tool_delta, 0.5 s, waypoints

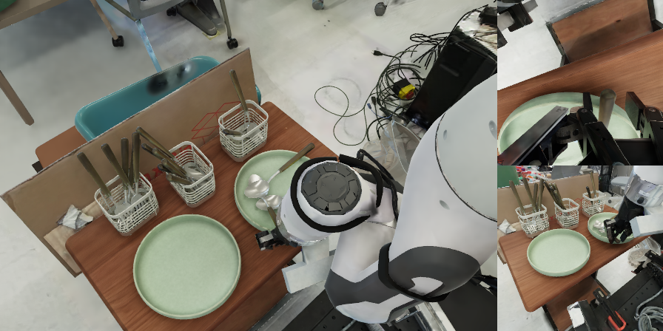R 74 766 332, -8 97 23, -94 1 -34, 40. Camera 822, 0 84 55, 100 0 0

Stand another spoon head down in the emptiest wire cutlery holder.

R499500509500499500499
